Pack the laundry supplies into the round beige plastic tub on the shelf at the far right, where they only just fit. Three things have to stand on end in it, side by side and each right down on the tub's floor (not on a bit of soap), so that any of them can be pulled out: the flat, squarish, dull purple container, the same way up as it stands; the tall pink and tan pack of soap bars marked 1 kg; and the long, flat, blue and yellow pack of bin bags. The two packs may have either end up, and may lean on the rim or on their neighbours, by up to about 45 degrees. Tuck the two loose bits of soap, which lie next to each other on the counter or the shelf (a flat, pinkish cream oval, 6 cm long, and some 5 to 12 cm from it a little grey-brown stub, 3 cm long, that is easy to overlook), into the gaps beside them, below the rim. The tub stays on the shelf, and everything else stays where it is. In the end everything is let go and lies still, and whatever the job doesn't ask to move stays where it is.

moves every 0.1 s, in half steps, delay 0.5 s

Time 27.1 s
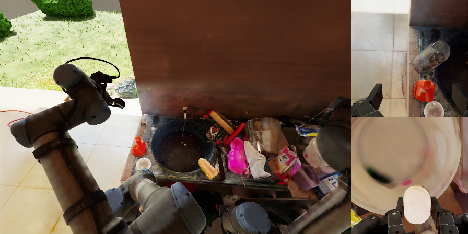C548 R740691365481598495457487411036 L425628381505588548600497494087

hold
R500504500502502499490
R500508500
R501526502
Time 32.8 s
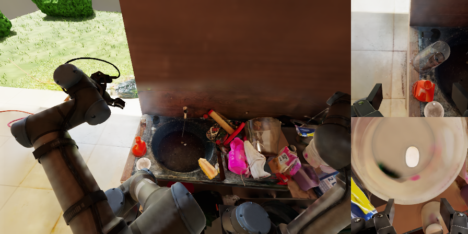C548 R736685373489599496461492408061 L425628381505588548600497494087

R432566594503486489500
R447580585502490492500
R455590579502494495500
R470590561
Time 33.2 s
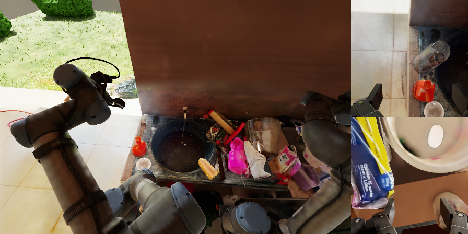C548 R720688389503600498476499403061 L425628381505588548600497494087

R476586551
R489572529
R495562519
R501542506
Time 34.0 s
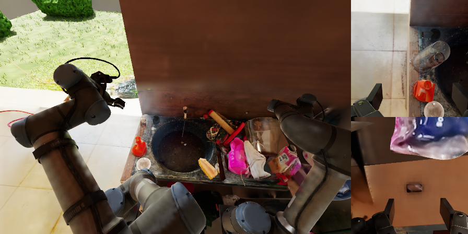C548 R705713414511599502484504401061 L425628381505588548600497494087

R502506499
R502504499
hold
hold
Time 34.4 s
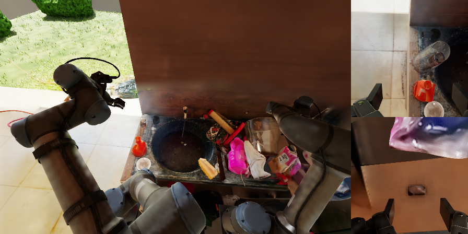C548 R705718415511599502484504401061 L425628381505588548600497494087

hold
R500502500500496500500
R500504500500494500500
R502514499500490500500
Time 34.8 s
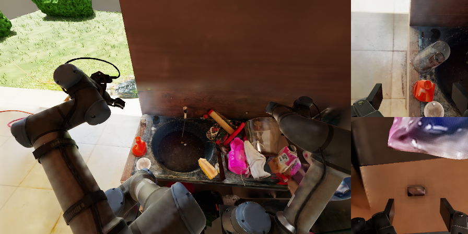C548 R705718414511599501484503401061 L425628381505588548600497494087

R502524496500490500500
R502536496500490500500
R503542498500492500500
R503544498
R503540498
R502530499
R502524499
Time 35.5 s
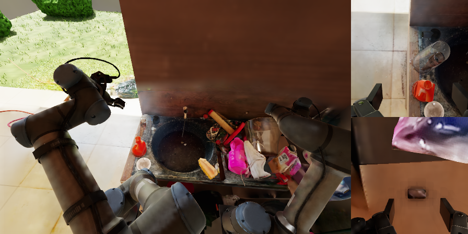C548 R705722414512599502491503400061 L425628381505588548600497494087

R500514500
R499510498
R499504498
hold
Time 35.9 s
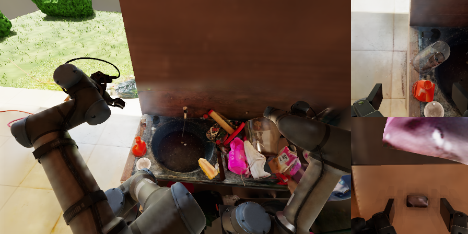C548 R706728414512599502493503400061 L425628381505588548600497494087

hold
hold
R500502500500500500460
R500502500500500500460
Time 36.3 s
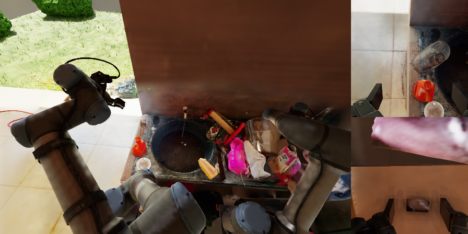C548 R706730414512599502493503400061 L425628381505588548600497494087

R500502500500500500460
R500500500500500500460
R499500498500500500470
R499500498500500500470
R499500498500500500470
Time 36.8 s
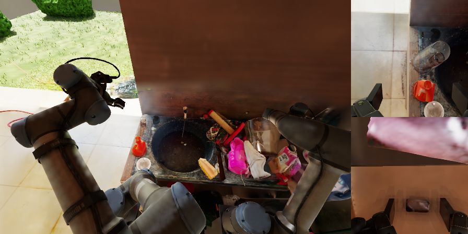C548 R706731414512599502493503400052 L425628381505588548600497494087

hold
hold
hold
hold
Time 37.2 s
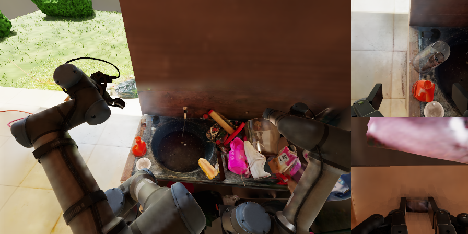C548 R706731414512599503493503400030 L425628381505588548600497494087

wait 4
R499496498
R497490499
R496474498498502501490
R496458500500504500490
R498434497500514500490
R498420492501522497490
R503402480498540497490
R504394475497550495490
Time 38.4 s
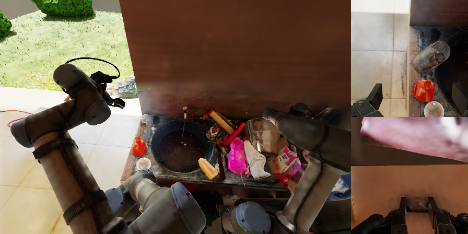C548 R706730414511599502492503400030 L425628381505588548600497494087

R509388467496566493490
R511390464495574491490
R517398458495580491490
R520404454494582494490
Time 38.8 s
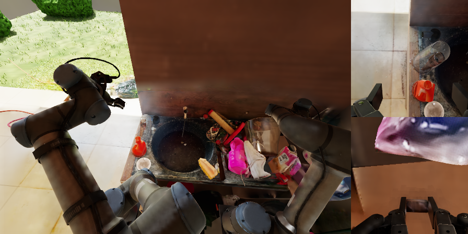C548 R705720412511599500483502402030 L425628381505588548600497494087

R528422445494582494490
R533434440493584495490
R543458430494582497490
R550470426492582498490
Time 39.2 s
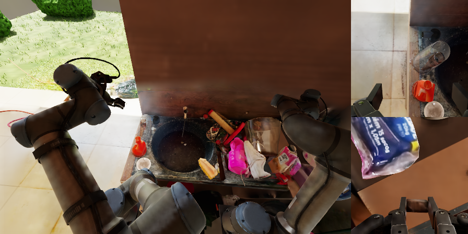C548 R707699405513599490440500420030 L425628381505588548600497494087

R554488421493582499490
R556492420491582500490
R557498417492582502490
R556498416492578502490
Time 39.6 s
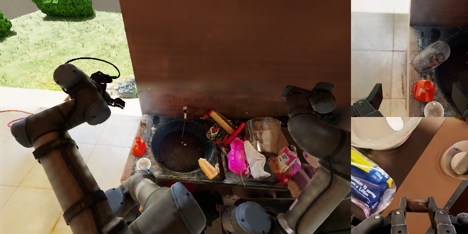C548 R711688396509598481411500455030 L425628381505588548600497494087

R556504413494574501490
R556510408494568501490
R558518416494556501490
R556522424497546502490
